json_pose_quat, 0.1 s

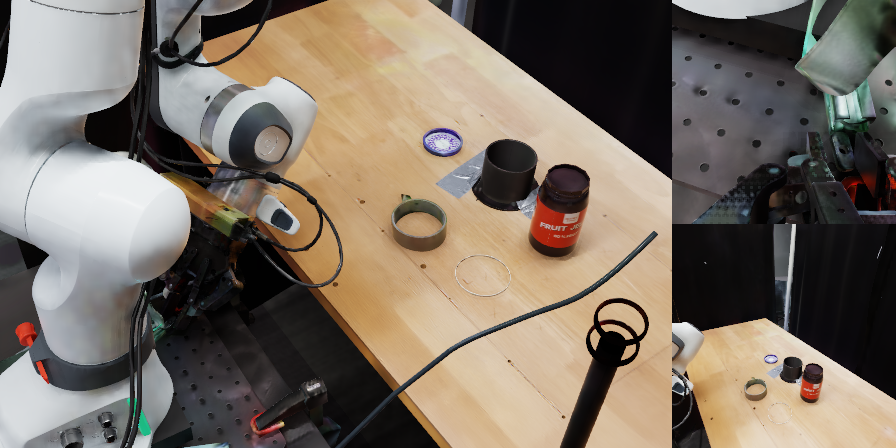R 112 111 13, -70 -26 -66, -34 94 -1, 26. Camera -93 -676 973, 35 61 -71, 87 -49 1
{"arm": {"position": [0.112, 0.111, 0.013], "rotation": [0.405, 0.157, -0.898, 0.075], "gripper": 0.026}}

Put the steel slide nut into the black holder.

{"arm": {"position": [0.109, 0.113, 0.009], "rotation": [0.395, 0.157, -0.903, 0.067], "gripper": 0.000}}
